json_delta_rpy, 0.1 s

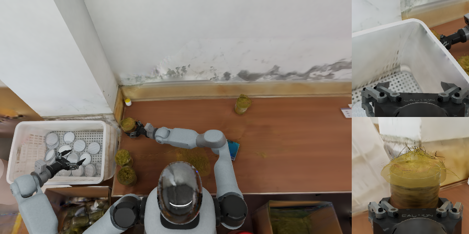R 559 361 42, 38 86 -35, 91 -40 -1, 85. L 305 569 197, 73 -38 -58, -49 -87 -4, 101. Camera -104 -5 1273, 52 3 -85, 2 -100 -2

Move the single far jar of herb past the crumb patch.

{"right": {"position": {"x": -0.2, "y": -0.9, "z": 9.5}, "grip": 0.43}}
